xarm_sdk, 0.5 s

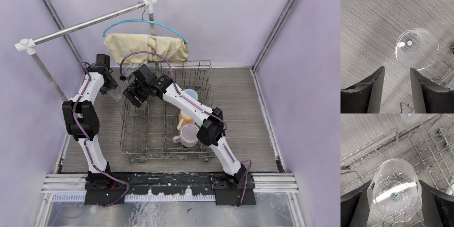R 361 156 219, 36 63 -69, 88 -48 2, 71. L 470 334 140, 44 29 -85, 60 -80 5, 43. Camera -164 -9 970, 50 0 -87, -1 -100 -1
right.set_servo_cartesian([360.7, 155.9, 219.0, 178.5, -46.5, 62.7])
right.set_gripper_position(684)
left.set_servo_cartesian([469.7, 333.8, 139.7, 177.0, -31.6, 38.8])
left.set_gripper_position(408)

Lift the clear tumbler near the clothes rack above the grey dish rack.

right.set_servo_cartesian([351.9, 161.4, 195.0, 180.7, -42.1, 64.1])
right.set_gripper_position(528)
left.set_servo_cartesian([469.2, 334.0, 138.5, 177.3, -31.6, 39.0])
left.set_gripper_position(400)
